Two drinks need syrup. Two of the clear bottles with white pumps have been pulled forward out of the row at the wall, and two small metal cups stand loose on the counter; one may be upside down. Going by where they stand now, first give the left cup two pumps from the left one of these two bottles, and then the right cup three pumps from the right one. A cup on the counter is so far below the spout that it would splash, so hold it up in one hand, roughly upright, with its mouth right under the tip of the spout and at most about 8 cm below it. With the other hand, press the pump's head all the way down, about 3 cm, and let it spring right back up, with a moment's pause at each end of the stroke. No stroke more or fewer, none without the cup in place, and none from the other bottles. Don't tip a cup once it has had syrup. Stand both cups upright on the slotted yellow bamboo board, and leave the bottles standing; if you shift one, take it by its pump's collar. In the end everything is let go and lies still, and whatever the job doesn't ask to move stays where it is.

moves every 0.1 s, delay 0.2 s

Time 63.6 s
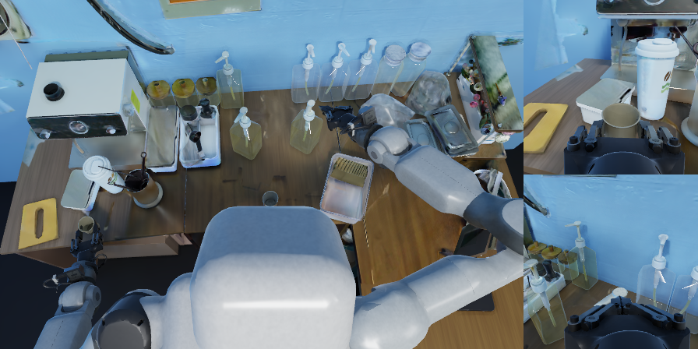C566 R544747417453550573584500554000e626675289 L348796336470538587594500533046e380714200

L495500499e504505499
hold
hold
hold
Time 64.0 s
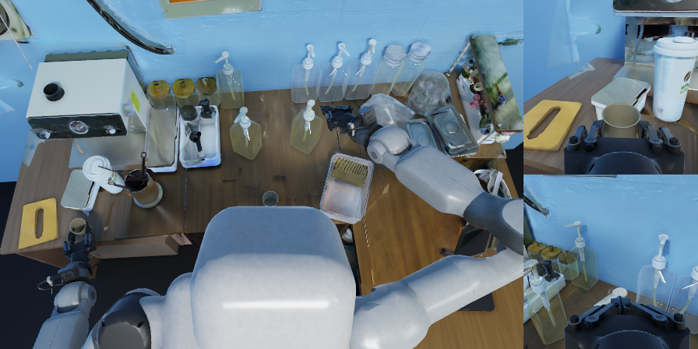C566 R544747417453550573584500554000e626675289 L343797336466538586593500537046e381717200

L490501502500498501490
L480501504500496501490
L461502509500492500490
L446502512500488500490
L438500515500487501490
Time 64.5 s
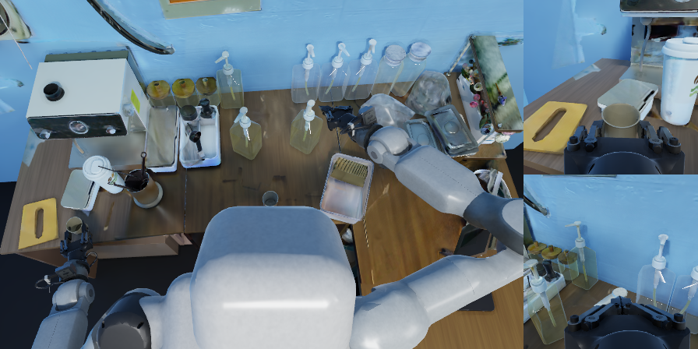C566 R544747417453550573584500554000e626675289 L335798338461538584591500542046e380720204

L439502515500487500490
L439503514500487500490e494522532
L439503513500487500490e495522535
L439503513500487500490
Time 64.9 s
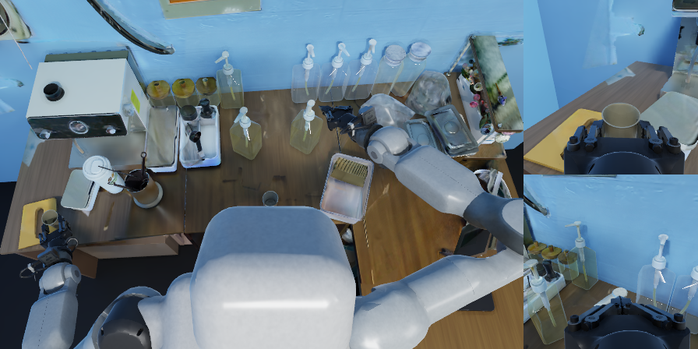C566 R544747417453550573584500554000e626675289 L311798345446537576581500558046e377727215

L440503513500487501490
L450507510500491500490
L459512507499494500490
L472516502499496500490
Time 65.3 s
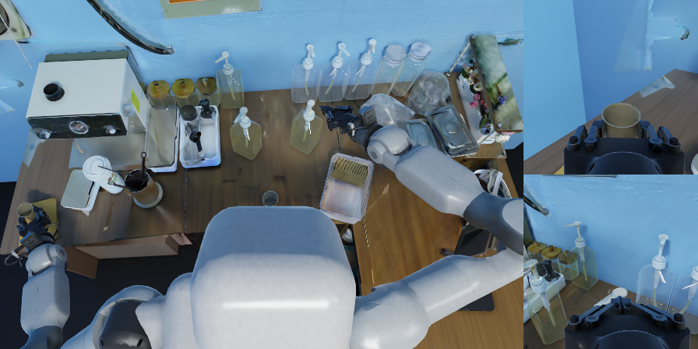C566 R544747417453550573584500554000e626675289 L288799352435537566571500570046e375733230

L483517502
L492516499
L497513498
L500509499
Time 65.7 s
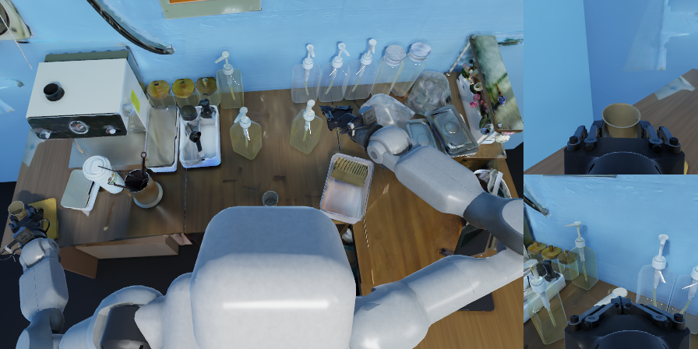C566 R544747417453550573584500554000e626675289 L280805353433537564569500573046e374736239

L500505500
L500502500
hold
hold
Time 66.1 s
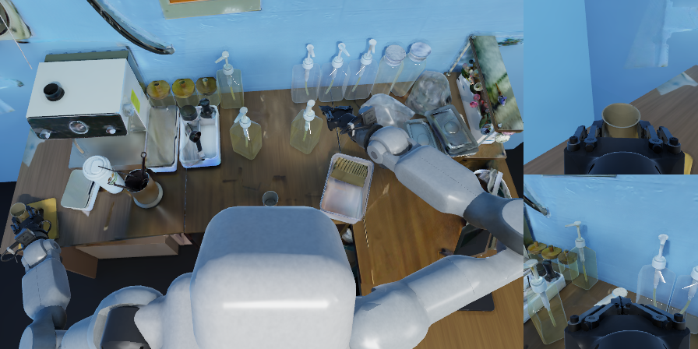C566 R544747417453550573584500554000e626675289 L280807353433537564569500573046e375737241

hold
L501501500500501500532
L501501500500501500532
L500501499500500500528
L500500499500500500510
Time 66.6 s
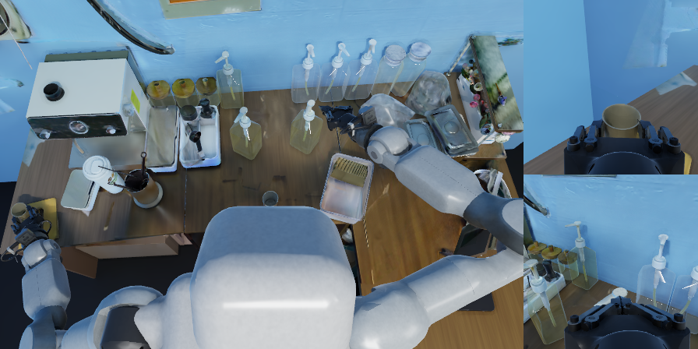C566 R544747417453550573584500554000e626675289 L280807353433537564569500572067e375737241

hold
hold
hold
hold
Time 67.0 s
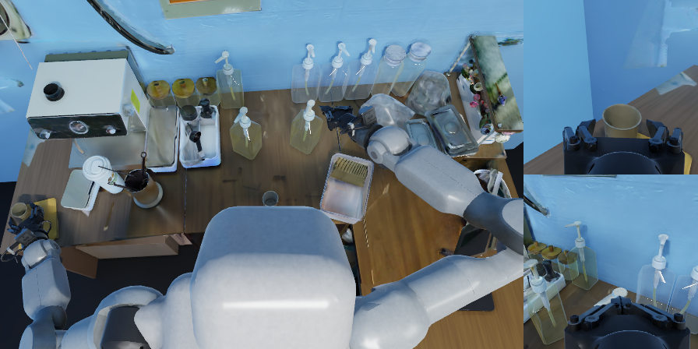C566 R544747417453550573584500554000e626675289 L280807353433537564569500572076e375737239

L505496496
L510491491
L525486488500502500500
L538482487500504500500
L551486492500508500500
L557490497500511500500
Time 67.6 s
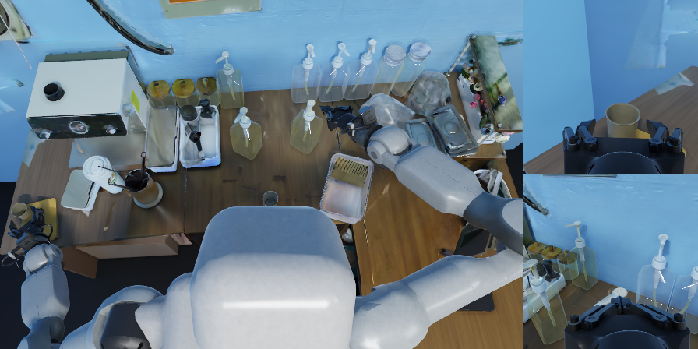C566 R544747417453550573584500554000e626675289 L286803348433537565570501572076e375734231

L563495502500513500513
L566498505500514499513
L568499507501515499510e511495477
L568499506501515500500e511496479
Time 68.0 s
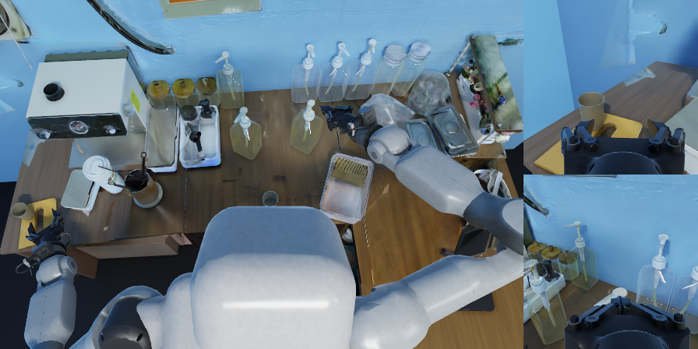C566 R544747417453550573584500554000e626675289 L312801346446538575581501558087e378729216

L567500505500514500500
L569500506500515499500
L570501505500515499500
L569502504500515500500
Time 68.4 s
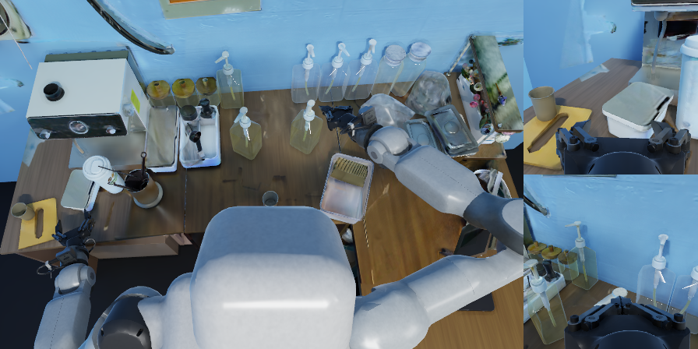C566 R544747417453550573584500554000e626675289 L339801347463537585592501540089e380726209

L569502505500515499500
L568501505500515499500e505500494
L569500505500515499500e505501495
L569501504500514499500
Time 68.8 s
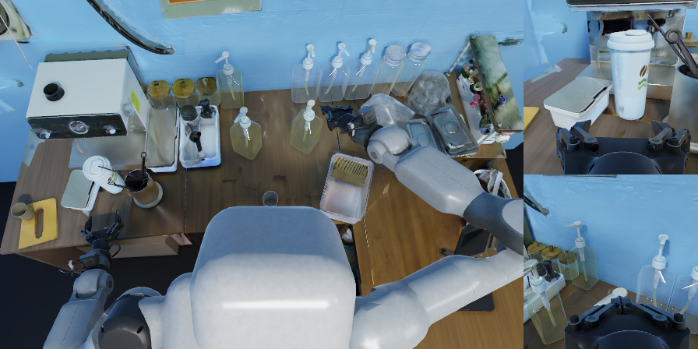C566 R544747417453550573584500554000e626675289 L366801348482537591598501519089e381724206

L569501504500515499500
L568501504500515499500
L567499505500515500500
L569498506500515500500
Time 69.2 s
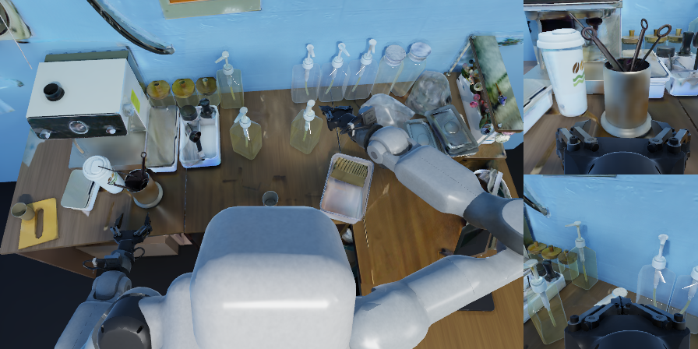C566 R544747417453550573584500554000e626675289 L393803348501538592600501499089e381724206

L569498506501515499500e503512508
L569499506501514499500e505515509
L567500506500514499500
L568498506500515499500
